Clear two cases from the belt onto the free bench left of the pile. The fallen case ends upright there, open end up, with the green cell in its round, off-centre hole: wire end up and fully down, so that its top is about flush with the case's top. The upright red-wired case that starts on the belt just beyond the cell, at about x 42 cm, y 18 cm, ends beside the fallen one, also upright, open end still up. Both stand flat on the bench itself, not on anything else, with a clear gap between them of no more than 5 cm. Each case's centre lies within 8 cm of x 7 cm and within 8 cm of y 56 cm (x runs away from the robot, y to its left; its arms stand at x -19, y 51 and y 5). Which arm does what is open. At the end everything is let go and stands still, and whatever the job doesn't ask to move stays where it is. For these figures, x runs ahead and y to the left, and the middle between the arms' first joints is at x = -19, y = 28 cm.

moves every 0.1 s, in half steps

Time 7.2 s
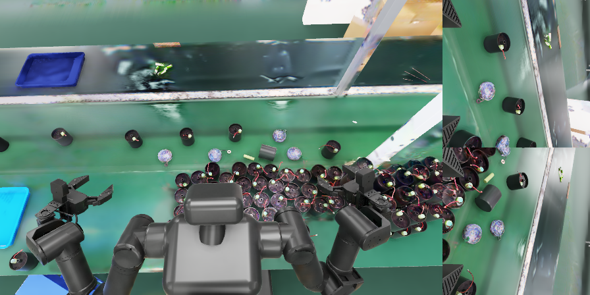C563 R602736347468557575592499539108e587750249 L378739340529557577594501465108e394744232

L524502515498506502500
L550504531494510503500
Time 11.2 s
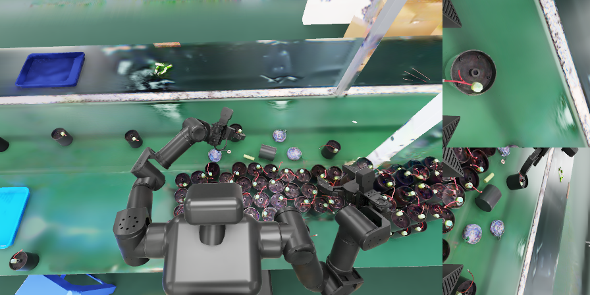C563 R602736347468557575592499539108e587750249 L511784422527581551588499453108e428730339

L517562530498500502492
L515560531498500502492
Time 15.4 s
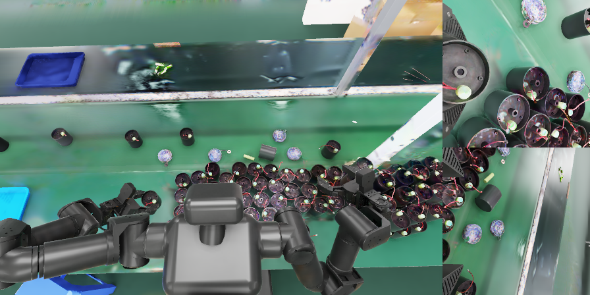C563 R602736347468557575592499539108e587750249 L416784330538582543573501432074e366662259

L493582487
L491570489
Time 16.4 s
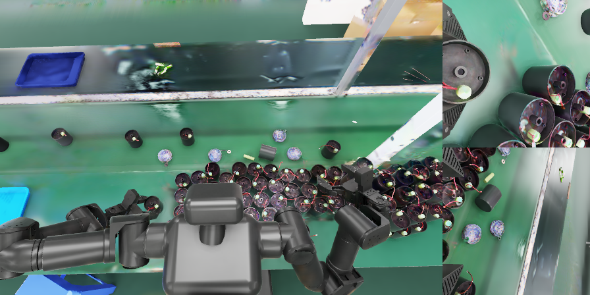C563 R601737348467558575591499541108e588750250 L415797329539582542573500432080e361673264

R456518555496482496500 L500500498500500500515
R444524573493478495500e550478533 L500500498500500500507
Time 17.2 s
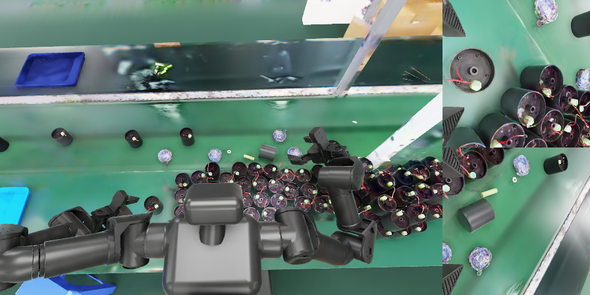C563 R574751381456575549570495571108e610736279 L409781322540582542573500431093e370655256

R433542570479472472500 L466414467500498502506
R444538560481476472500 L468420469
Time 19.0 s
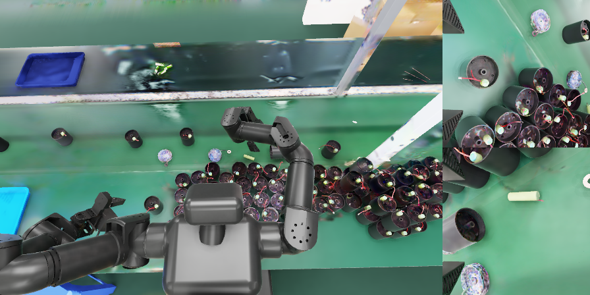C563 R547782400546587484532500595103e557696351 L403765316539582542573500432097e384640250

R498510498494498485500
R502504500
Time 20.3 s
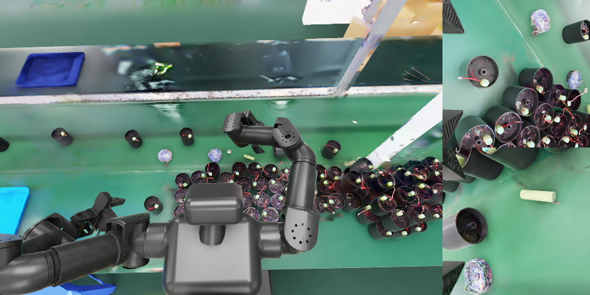C563 R555783400552585491517500599101e564694350 L403765316539582542573500432097e384640250

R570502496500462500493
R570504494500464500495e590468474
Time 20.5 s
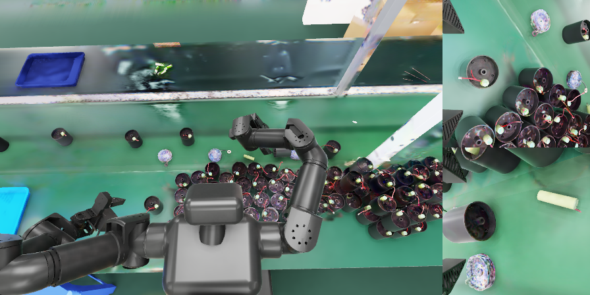C563 R562784400553585498503500600097e573692348 L403765316539582542573500432097e384640250

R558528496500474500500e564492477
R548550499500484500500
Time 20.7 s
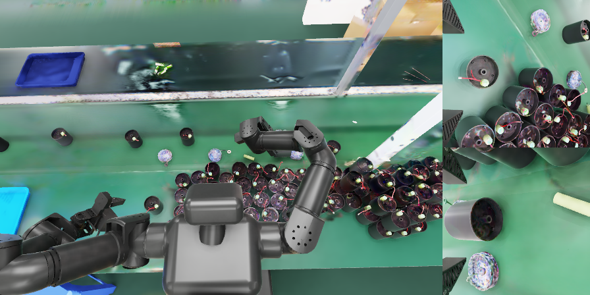C563 R567787400553585503495499600095e579691345 L403765316539582542573500432097e384640250

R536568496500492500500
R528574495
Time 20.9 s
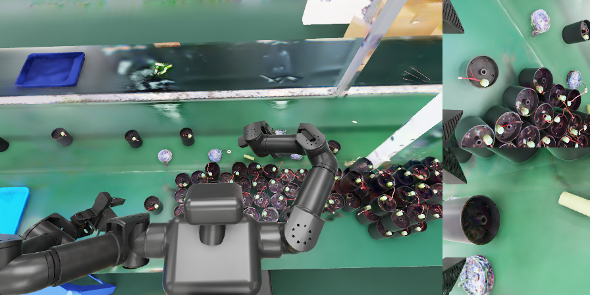C563 R571794400553585504493500600095e581695344 L403765316539582542573500432097e384640250

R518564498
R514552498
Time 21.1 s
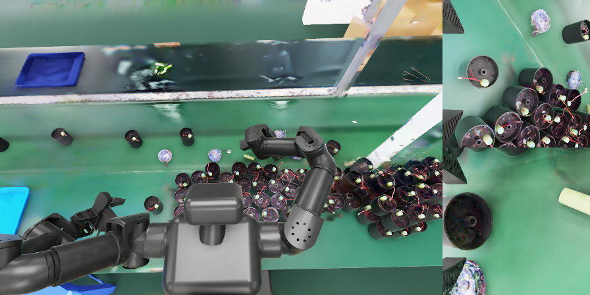C563 R573800399553585504493500600095e581699344 L403765316539582542573500432097e384640250

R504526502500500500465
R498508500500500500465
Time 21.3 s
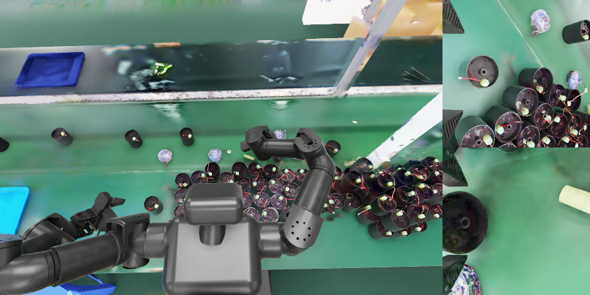C563 R574802399553585504493500600082e581701344 L403765316539582542573500432097e384640250

R494500503500498500471
R496500500500498500487
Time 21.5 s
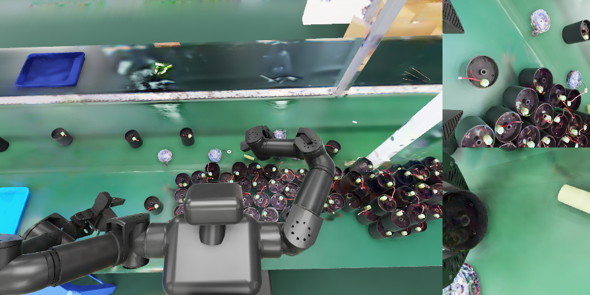C563 R574802399553585504493500600074e581701344 L403765316539582542573500432097e384640250

R496500502500500500488
R496500502500500500488
hold
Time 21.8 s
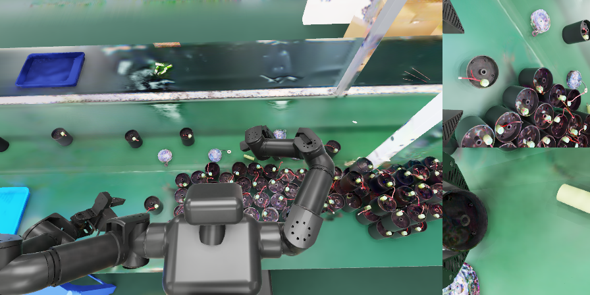C563 R573802400553585504493500600074e581701344 L403765316539582542573500432097e384640250

hold
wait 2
R488482499499498508490
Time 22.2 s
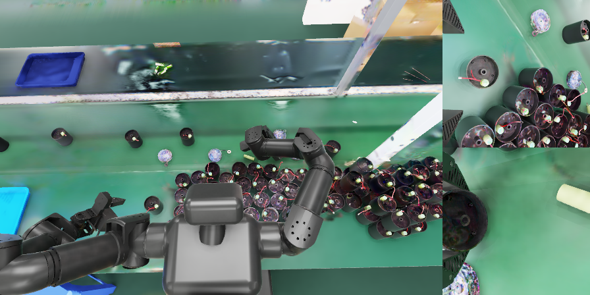C563 R573802399553585503492501600074e581700344 L403765316539582542573500432097e384640250

R476466499498496516490
R456432503499496530490
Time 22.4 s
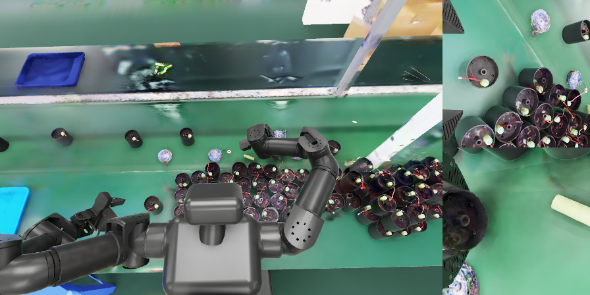C563 R569798398546589503491502600074e585697342 L403765316539582542573500432097e384640250

R440412505498496538490
R422398503499494544490
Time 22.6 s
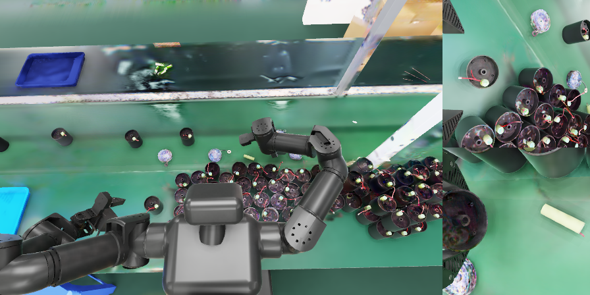C563 R563790398533594502489502599074e591693339 L403765316539582542573500432097e384640250

R407398496497494549490
R394410487497494549490
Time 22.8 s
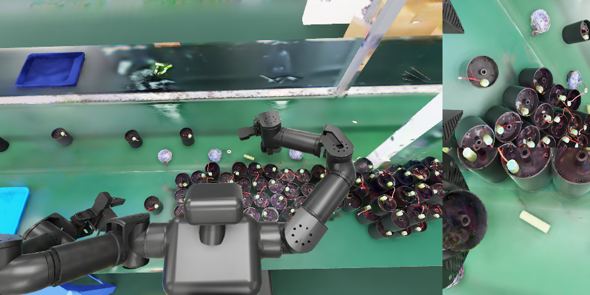C563 R555783397520598500487502599074e595690337 L403765316539582542573500432097e384640250

R388422486499496544490e526510479
R381442475496496541490e511526491
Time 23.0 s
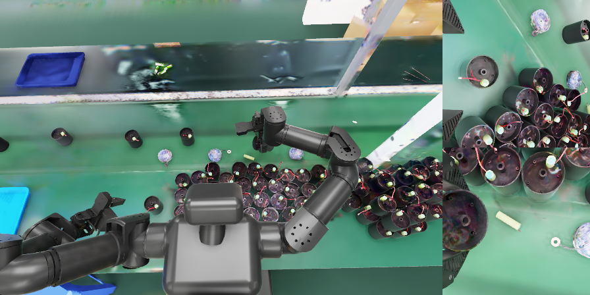C563 R541773395501600500485500599074e597691335 L403765316539582542573500432097e384640250

R375462465494498541490
R373480462496500535490
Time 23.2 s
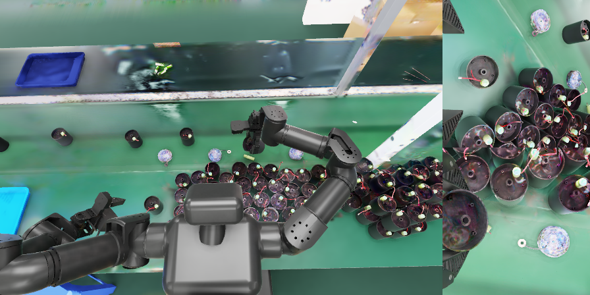C563 R528770391487599498485500599074e597694335 L403765316539582542573500432097e384640250

R373488460497500530490
R366494452495498531490
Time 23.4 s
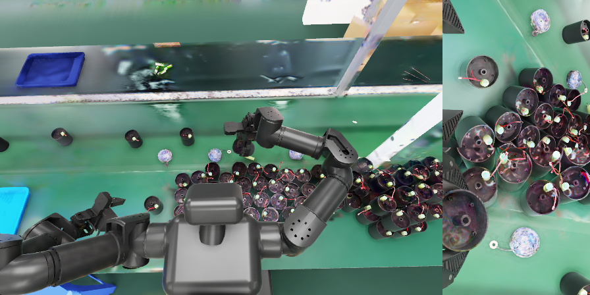C563 R515769387476597497485500599074e595698336 L403765316539582542573500432097e384640250

R370496454495500529490e465564514
R370498454495500529490e459574513
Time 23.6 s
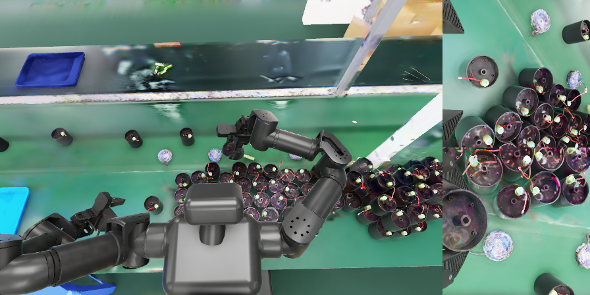C563 R506769384470595496485500599074e592702337 L403765316539582542573500432097e384640250

R366498450495500531490
R368498450495500531490
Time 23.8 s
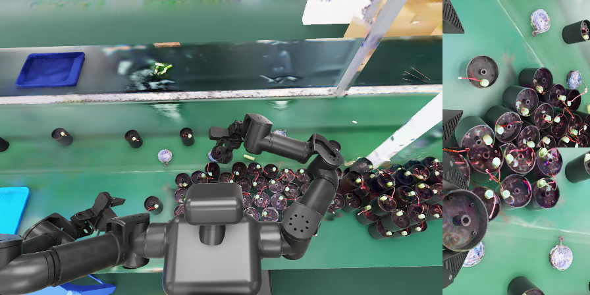C563 R489769378457590495486499599074e586710339 L403765316539582542573500432097e384640250

R368496452495500529490
R370496450493500529490
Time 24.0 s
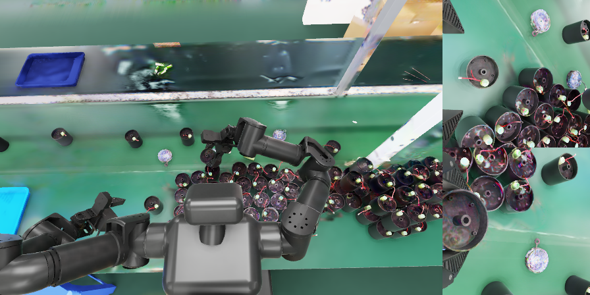C563 R476768374448585494486499599074e581717339 L403765316539582542573500432097e384640250

R370496450493500531490e434584489
R372498452495500531490e432586481
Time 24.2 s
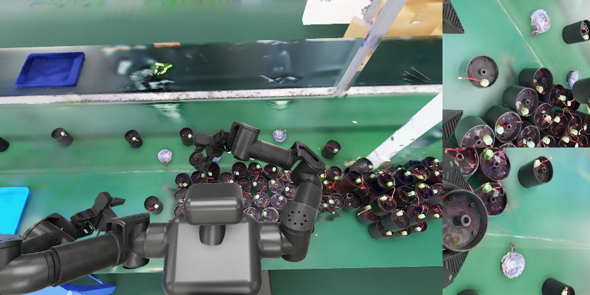C563 R463768369440579493486499599074e574725338 L403765316539582542573500432097e384640250

R370498450493500529490
R370498452493500529490
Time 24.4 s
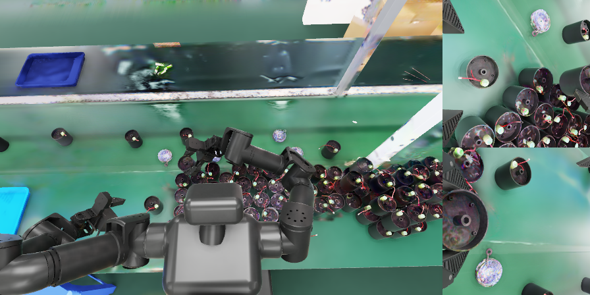C563 R450768365432573491486499599074e567732336 L403765316539582542573500432097e384640250

R372498454495502529490
R380510453495500527490
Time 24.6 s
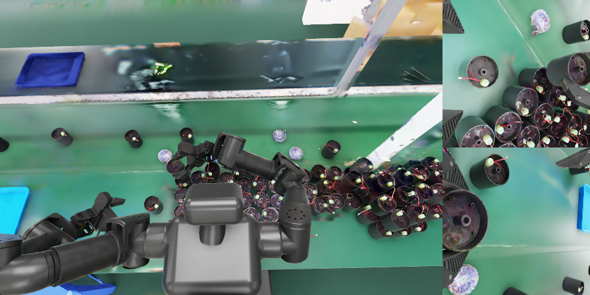C563 R437768361425565491487499599074e561738333 L403765316539582542573500432097e384640250

R384516454495500527490
R405544462494500521490e447552456
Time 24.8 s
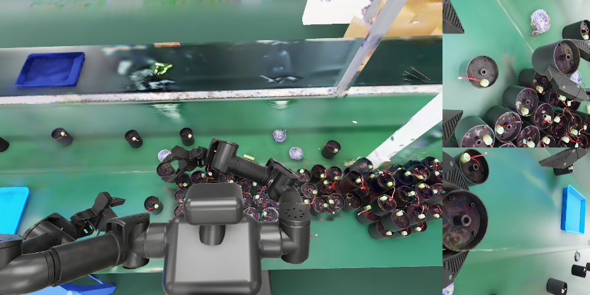C563 R426769357419558491488498599074e555743329 L403765316539582542573500432097e384640250

R419564463494500517490
R451588473495500509490
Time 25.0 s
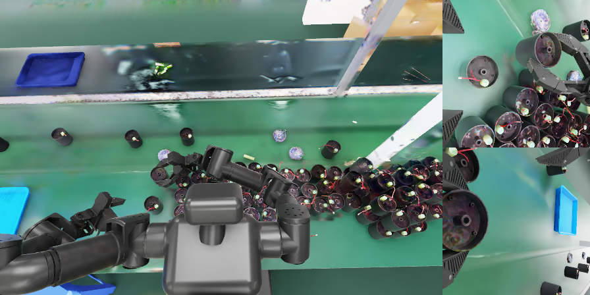C563 R419776354416554490488499599074e551747325 L403765316539582542573500432097e384640250

R474598481
R491590491
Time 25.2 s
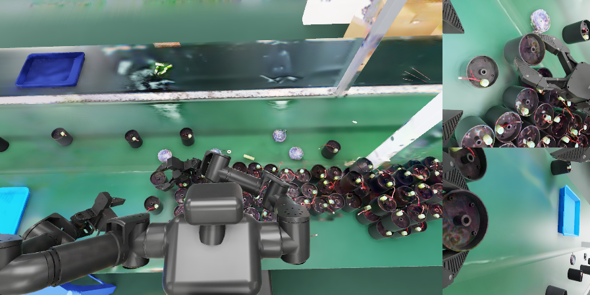C563 R417786354416553490488500599074e550750322 L403765316539582542573500432097e384640250

R493576493
R495550494
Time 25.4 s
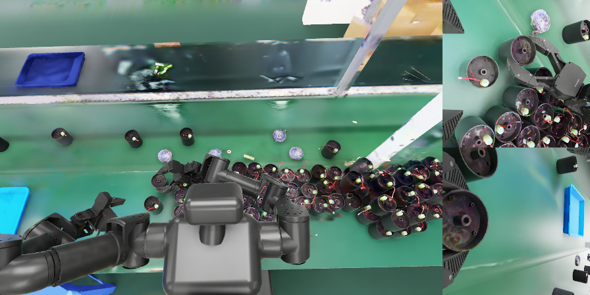C563 R416792353416553490488500599074e549751321 L403765316539582542573500432097e384640250

R498532496
R498512496e501494510
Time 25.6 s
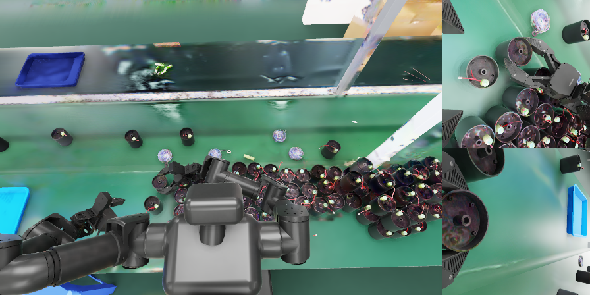C563 R416795353416553490488501599074e548751320 L403765316539582542573500432097e384640250

R498502496e503492512
hold
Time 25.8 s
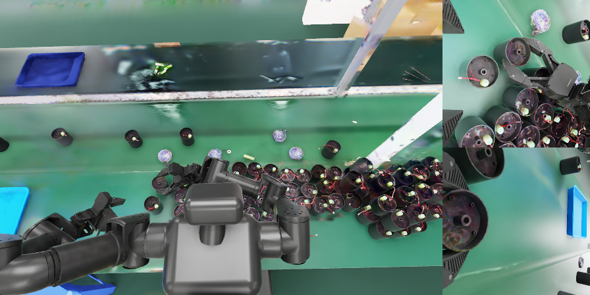C563 R416795352416553489488501599074e549750321 L403765316539582542573500432097e384640250

R500498504
hold
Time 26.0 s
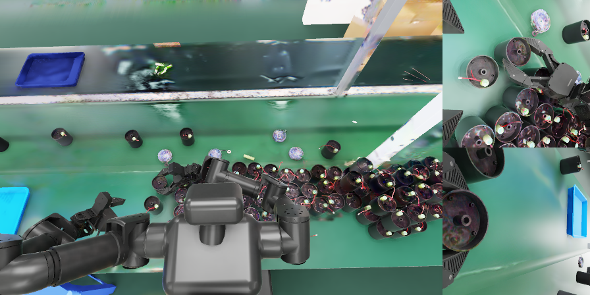C563 R416795352416553489488500599074e549750321 L403765316539582542573500432097e384640250

hold
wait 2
R500500500500500500515
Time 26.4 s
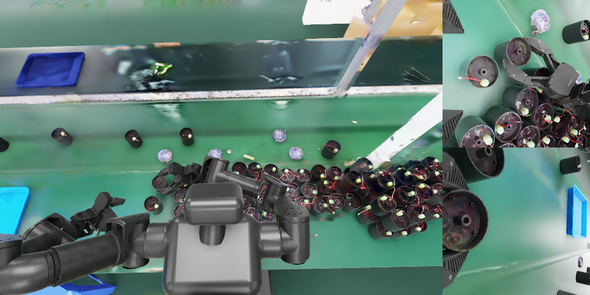C563 R416795353416553489488500599074e549750321 L403765316539582542573500432097e384640250

R500500500500500500515
R500500500500500500513
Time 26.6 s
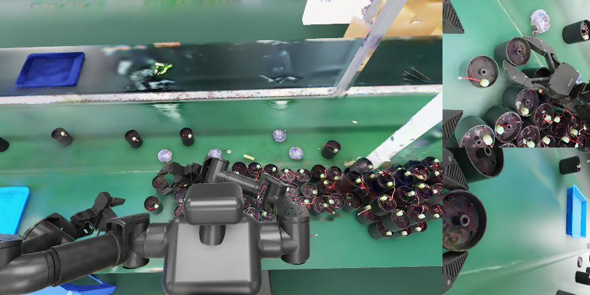C563 R416795353416553489487500599082e549750322 L403765316539582542573500432097e384640250

R500500500500500500506
hold
